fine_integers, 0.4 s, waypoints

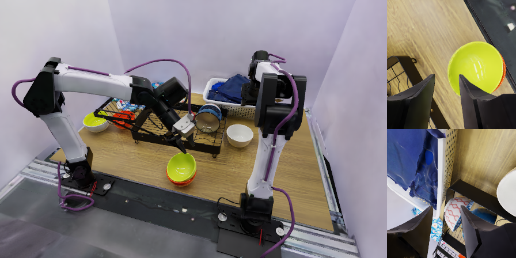R 473 -221 172, 57 0 -82, -82 -15 -56, 40. L 142 -59 152, -21 -69 -69, -85 47 -22, 35. Camera -330 -207 652, 74 20 -65, 27 -96 0
47255,-22053,17174,-20308,17502,-6340,4026,14197,-5858,15224,11523,-21837,7551,3544

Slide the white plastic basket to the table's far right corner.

50074,-19945,14998,-19046,18416,-5652,4162,14186,-5839,15189,11523,-21837,7550,3556
